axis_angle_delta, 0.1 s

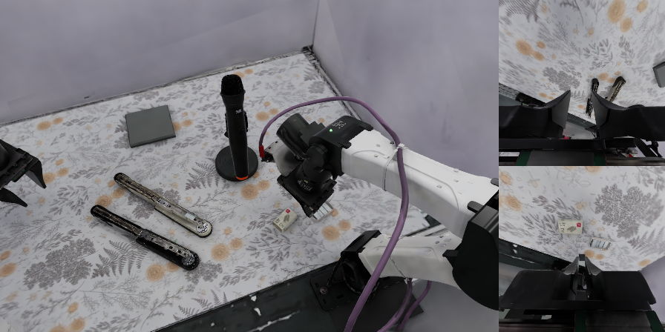R 158 -252 82, 19 9 -98, 47 -88 1, 11. L 367 296 141, 11 11 -99, 71 -71 0, 46. Camera -124 -19 729, 55 -19 -82, -34 -94 -1

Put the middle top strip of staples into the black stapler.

right position: -1.4 3.7 0.7; rotation: 0.50 -0.60 0.62 8.9; gripper: 0.7
left position: 0.0 0.0 0.0; rotation: -0.88 0.40 -0.24 0.1; gripper: 4.6
